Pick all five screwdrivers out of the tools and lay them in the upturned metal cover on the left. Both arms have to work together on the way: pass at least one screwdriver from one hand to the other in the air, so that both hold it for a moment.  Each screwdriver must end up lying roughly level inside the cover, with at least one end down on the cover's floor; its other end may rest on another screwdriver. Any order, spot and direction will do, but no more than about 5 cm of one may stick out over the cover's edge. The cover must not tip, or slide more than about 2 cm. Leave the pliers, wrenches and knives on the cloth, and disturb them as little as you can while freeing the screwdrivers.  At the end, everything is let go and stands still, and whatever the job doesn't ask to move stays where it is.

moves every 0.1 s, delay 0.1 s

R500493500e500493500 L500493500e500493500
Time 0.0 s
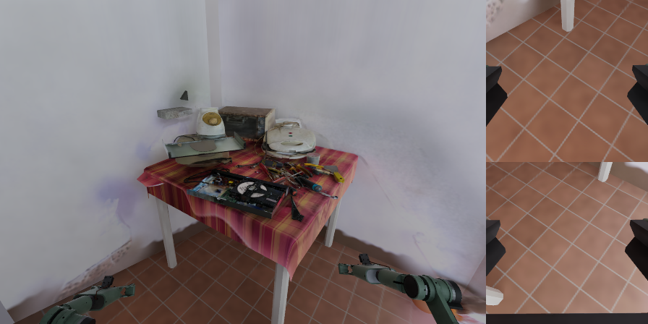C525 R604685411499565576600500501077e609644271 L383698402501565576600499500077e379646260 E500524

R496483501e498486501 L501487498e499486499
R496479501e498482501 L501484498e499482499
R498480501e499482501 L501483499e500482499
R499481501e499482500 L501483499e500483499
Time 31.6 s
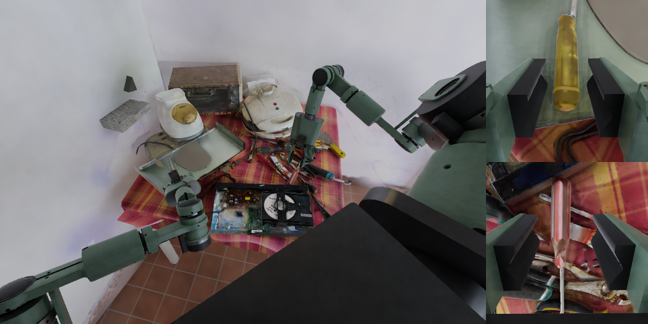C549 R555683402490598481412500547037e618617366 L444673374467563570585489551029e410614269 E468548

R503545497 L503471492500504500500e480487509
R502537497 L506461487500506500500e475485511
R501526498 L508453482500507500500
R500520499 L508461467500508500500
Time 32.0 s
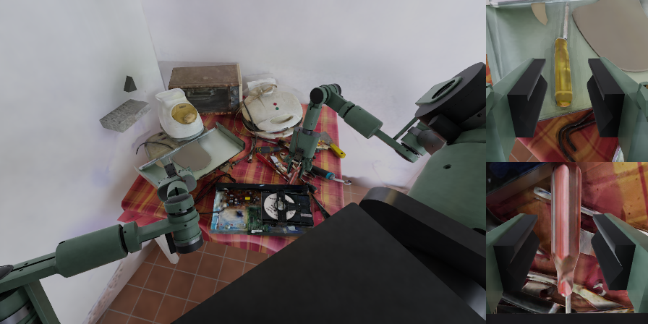C549 R556699401490598481413500548037e618622362 L446658369472564572589489544029e402610272 E468548

R500517499 L509470454500509500500
R500509499500501500463 L508481450500509500500
R500503499500501500463 L506489449500508500500
R500500500501500500475 L504494463500505500500
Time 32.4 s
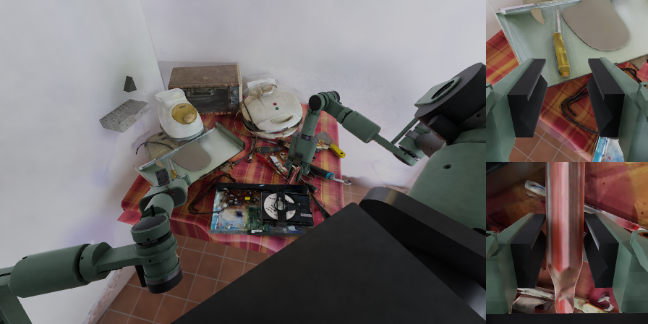C549 R556705401490598481413500549024e617623360 L450645350482563575594488532029e394612270 E468548

R500500500500500500478 L503497477500503500500
R499500501500500500478 L501498489
R499500500500500500478 L500500498e498496503
Le499495504
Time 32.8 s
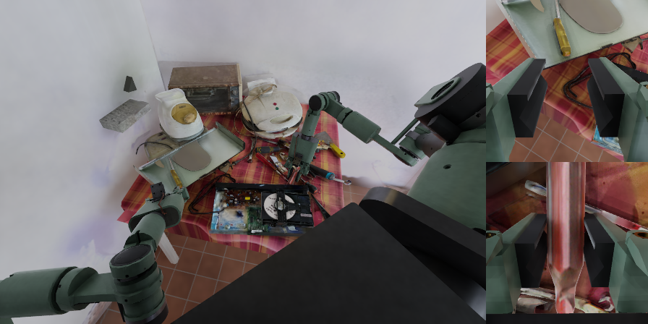C549 R556705401490598481413500549023e618624360 L451644341485563576595488529029e391614268 E468548

hold
R500490500
R500480500
R500467500501500501490
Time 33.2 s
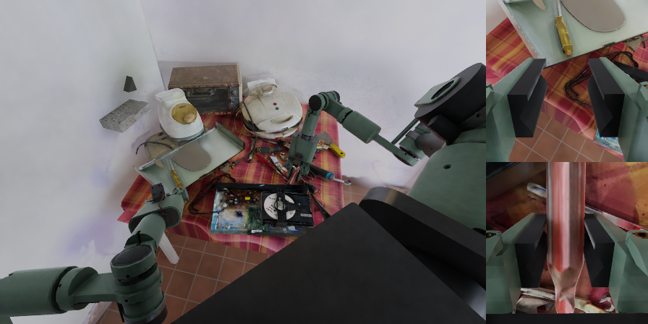C549 R556703400490598481413501549023e618623361 L451645341485564576595489529029e391614268 E468548

R500458501502501501490
R497446501502503502490
R493437501503504504490
R477442502504504505490
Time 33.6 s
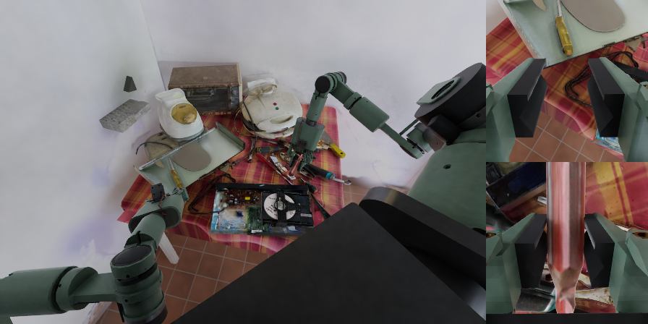C549 R555683400487598484415497552023e620618364 L451645341485564576595489529029e391614268 E468548

R463450504504505505490
R447466505504504505490
R438480505503504504490
R434490503503504504490
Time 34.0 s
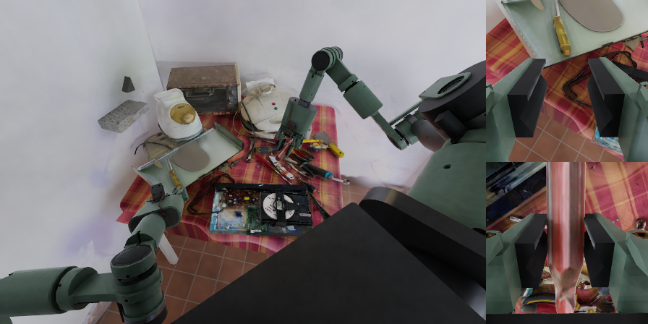C549 R537665402479597491420488558023e611617370 L451645341485564576595489529029e391614268 E468548

R432495504504503505490
R433498504503503504490
R433497504502503504490
R432496504503503504490
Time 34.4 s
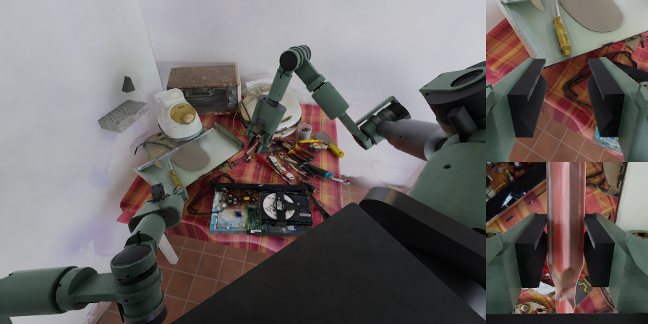C549 R509663404473596497424481562023e589620374 L451645341485564576595489529029e391613268 E468548

R433497504503504504490
R433497504503504504490
R433497503503503503490
R433497503503503503490
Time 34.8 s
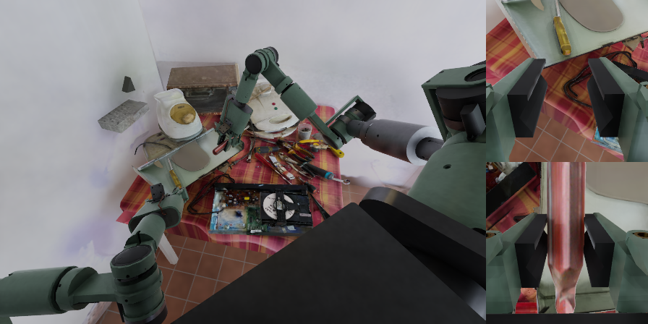C549 R480662407468595503429474566023e567619374 L451645341485564576595489529029e391613268 E468548

R433497503503504504490
R437503505503504504490
R440509507503503503490
R461514506
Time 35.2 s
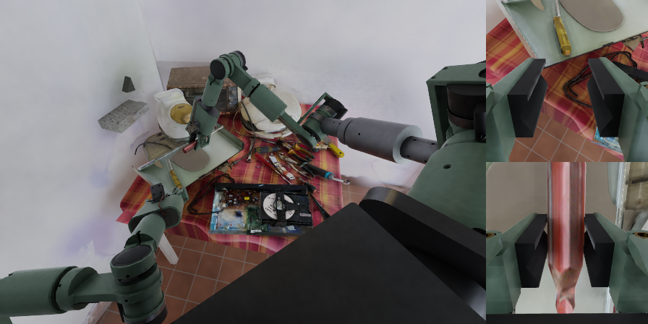C549 R452664409464593509435468569023e548616371 L451645341485564576595489529029e391613268 E468548

R481516505
R493510503e492502493
R498502501e496502495
hold
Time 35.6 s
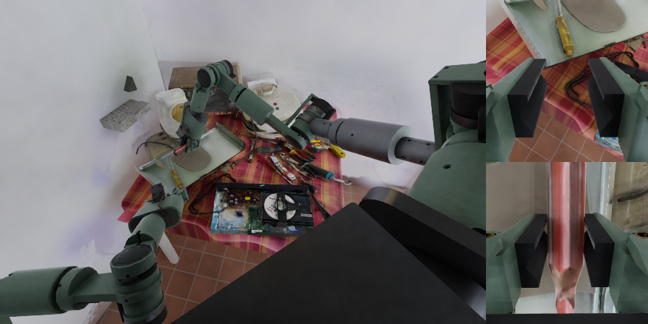C549 R445670412464593510436467569023e541615368 L451645341485564576595489529029e391613268 E468548

hold
hold
R498507503
R496514506499500501490
R495515506
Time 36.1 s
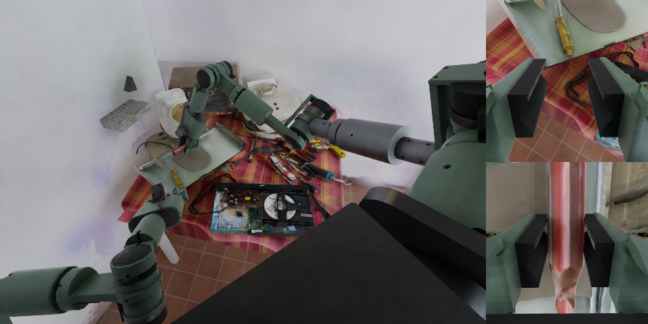C549 R444671413463592510436466569023e540615368 L451645341485564576595489529029e391613268 E468548

R496516506
R498509503500500500514
R499502501500500500514
R500500500500500500513
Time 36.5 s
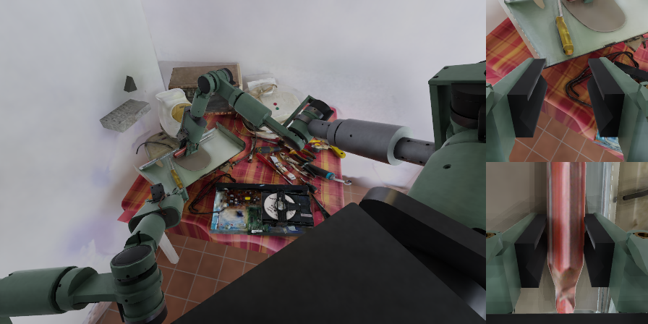C549 R443676415462592510436467570026e539615367 L451645341485564576595489529029e391613268 E468548

R500500500500500500506e497501496
Re497501496
hold
hold
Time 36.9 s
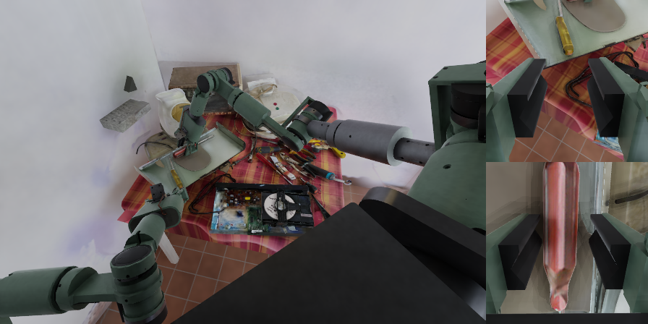C549 R442675415462592510436466569034e538615367 L451645341485564576595489529029e391613268 E468548

hold
R500491500
R500481500
R510477494498507500500
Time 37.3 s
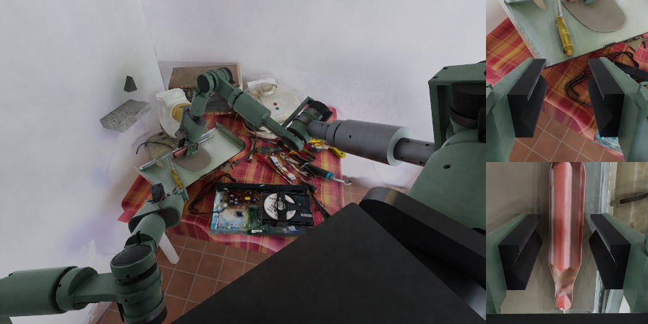C549 R442674414462592509436467569034e539615367 L451645341485564576595489529029e391613268 E468548

R519473490496515501500
R538481497494523500500
R553490505493530500500
R560496512493531500500e528520493
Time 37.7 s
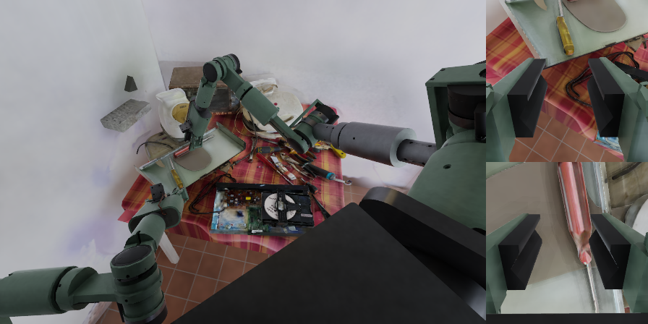C549 R453664412464593513459472587034e544618367 L451645341485564576595489529029e391613268 E468548

R562500517493531500500e527517494
R562502518493531500500
R562501518493530500500
R562501517492530501500
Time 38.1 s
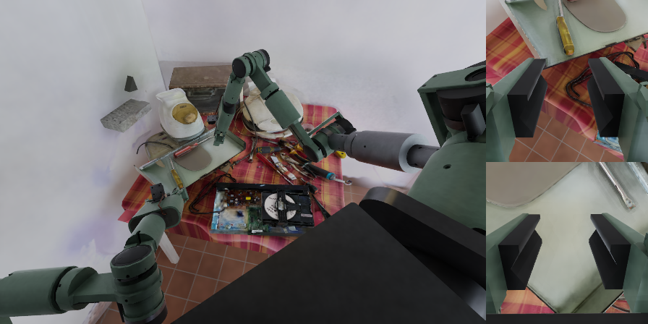C549 R479663418472594518505483598034e556624365 L451645341485564576595489529029e391613268 E468548

R562501517492531501500
R562501518493531500500
R561500518493530500500
R558506516492530500500
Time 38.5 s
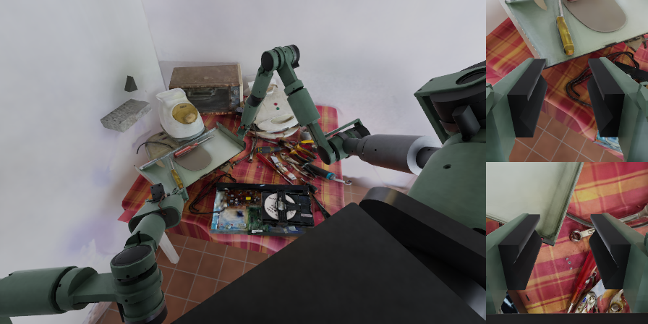C549 R506664426479596518550494587034e567627365 L451645341485564576595489529029e391613268 E468548

R555512515492530500500
R533533509496516500500
R513550504500503500500
R504542499
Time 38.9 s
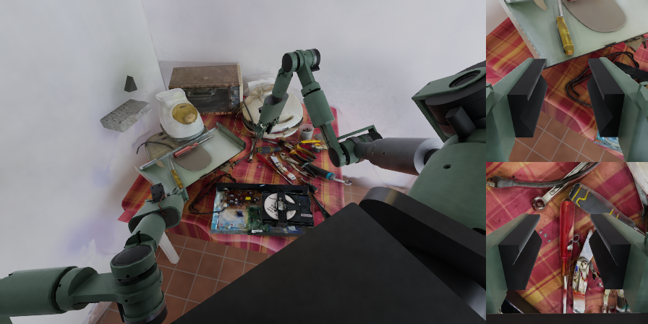C549 R524673431485597517575500566034e574629363 L451645341485564576595489529029e391613268 E468548

R502527499
R501513500
R501503500
hold
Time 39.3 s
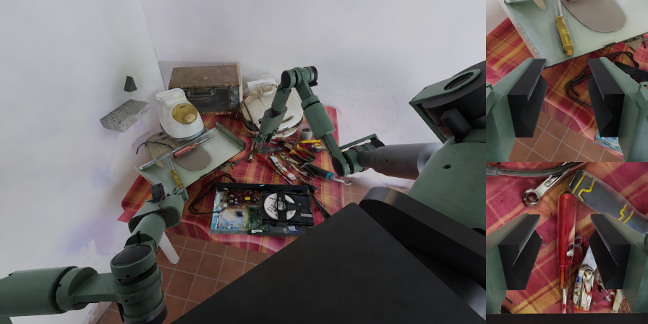C549 R525683431485597517575500566034e576633359 L451645341485564576595489529029e391613268 E468548

hold
R501510499
R501519499499501500500
R503534498499502500500
R503545498
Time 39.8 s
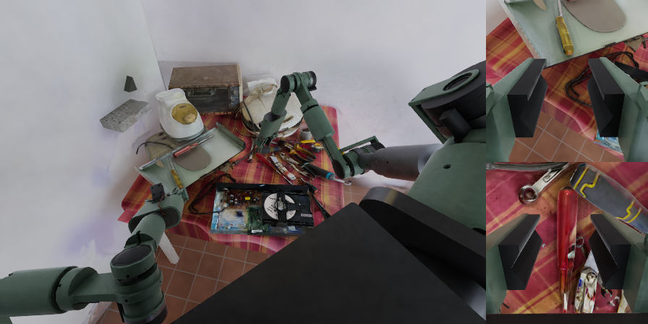C549 R525689431485597517575501566034e577635357 L451645341485564576595489529029e391613268 E468548

R503537497500501500500
R502526498
R501520499
R500517500
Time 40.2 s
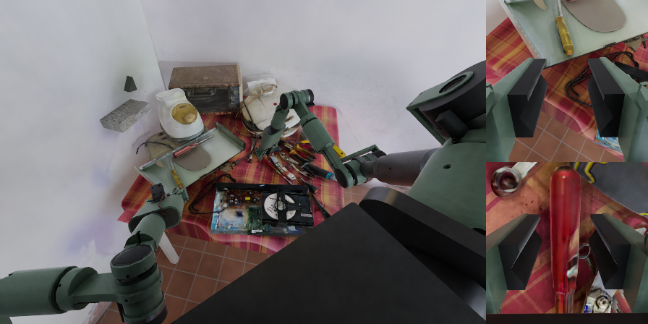C549 R526703430485597517576501564034e578638352 L451645341485564576595489529029e391613268 E468548

R500509500500501500466
R500502500500501499466
R500500500500500499477
R500499500500500500480
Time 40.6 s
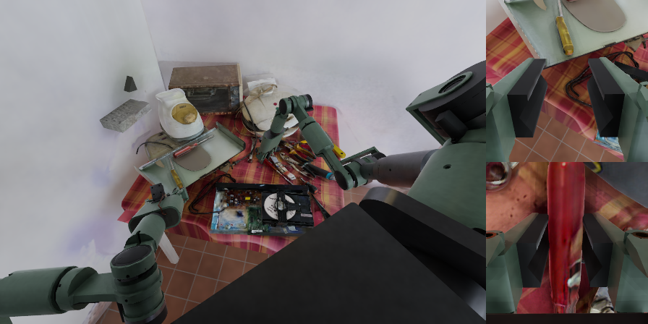C549 R526707430486598517576500564022e578638351 L451645341485564576595489529029e391613268 E468548

R501500500500500500480
R500500500500500500480
hold
R500490500
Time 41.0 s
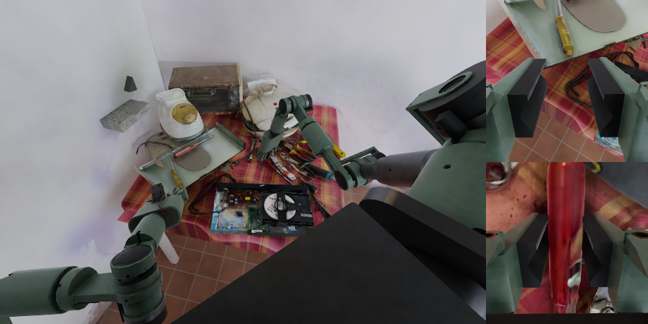C549 R526707430486598517576500564022e578638351 L451645341485564576595489529029e391613268 E468548

R501481500
R500470500500495500490
R500460501501490500490
R500447502503483500490
